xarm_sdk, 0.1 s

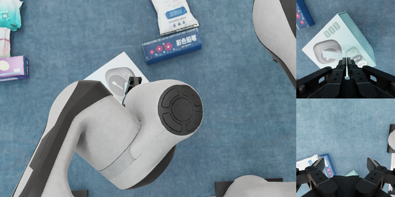R 326 -249 316, -1 1 -100, -100 3 1, 85. L 241 45 159, 24 26 -93, -97 6 -23, 3. Camera 71 9 903, 24 -1 -97, -6 -100 0
right.set_servo_cartesian([326.5, -249.0, 315.8, 179.5, 0.4, -91.5])
right.set_gripper_position(850)
left.set_servo_cartesian([241.2, 45.3, 158.9, -166.0, 15.8, -89.9])
left.set_gripper_position(33)

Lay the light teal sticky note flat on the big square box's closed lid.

left.set_servo_cartesian([252.4, 42.1, 138.0, -164.8, 14.2, -84.6])
left.set_gripper_position(1)
